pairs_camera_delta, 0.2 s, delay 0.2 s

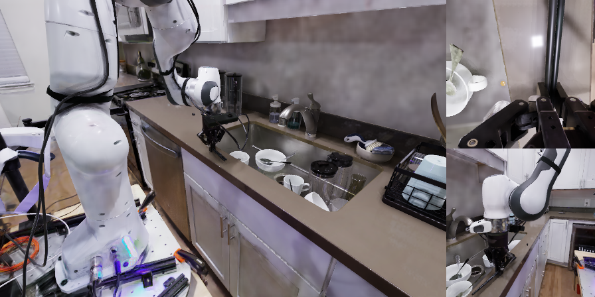R -49 0 968, 2 89 46, -87 24 -44, 12. Camera 458, -2 -89 -46

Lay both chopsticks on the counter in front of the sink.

position x=-1 y=+6 z=-5 rotation rx=+0.1 ry=-0.8 rz=-0.5 grip=-12
